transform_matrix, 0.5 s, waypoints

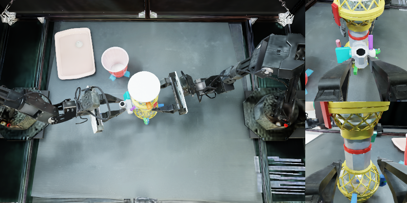R 30 -19 105, -25 97 -1, 97 25 0, 59. L 2 85 130, 22 -90 -36, -97 -25 3, 20. Camera -207 -15 934, 27 -1 -96, 0 -100 1
right matrix: -0.005 0.968 -0.252 0.030 0.004 0.252 0.968 -0.019 1.000 0.004 -0.005 0.105; gripper: 0.059
left matrix: 0.120 -0.968 0.222 0.002 -0.346 -0.250 -0.904 0.085 0.931 0.032 -0.365 0.130; gripper: 0.020

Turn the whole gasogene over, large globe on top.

right matrix: -0.007 0.967 -0.254 0.021 -0.006 0.254 0.967 0.003 1.000 0.008 0.004 0.108; gripper: 0.060
left matrix: 0.121 -0.967 0.223 0.002 -0.347 -0.252 -0.904 0.085 0.930 0.032 -0.366 0.129; gripper: 0.000
